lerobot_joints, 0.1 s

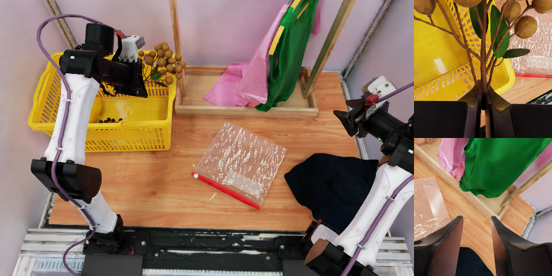R joints -36 59 78 -49 -65 -48, 273 -323 382, 82 53 -21, 57 -75 33, 35. L joints -6 99 118 -74 22 4, 369 207 314, 49 -43 -76, -36 -89 28, 4. Camera -167 0 971, 51 3 -86, 3 -100 -1
{"right_j1.pos": -35.9, "right_j2.pos": 59.2, "right_j3.pos": 78.1, "right_j4.pos": -49.4, "right_j5.pos": -65.4, "right_j6.pos": -48.2, "right_grip.pos": 39, "left_j1.pos": -5.9, "left_j2.pos": 98.9, "left_j3.pos": 118.2, "left_j4.pos": -74.1, "left_j5.pos": 22.1, "left_j6.pos": 3.8, "left_grip.pos": 5}

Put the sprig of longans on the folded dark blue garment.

{"right_j1.pos": -35.9, "right_j2.pos": 59.2, "right_j3.pos": 78.1, "right_j4.pos": -49.4, "right_j5.pos": -65.4, "right_j6.pos": -48.2, "right_grip.pos": 40, "left_j1.pos": -12.4, "left_j2.pos": 94.4, "left_j3.pos": 109.4, "left_j4.pos": -71.0, "left_j5.pos": 26.2, "left_j6.pos": 9.4, "left_grip.pos": 0}
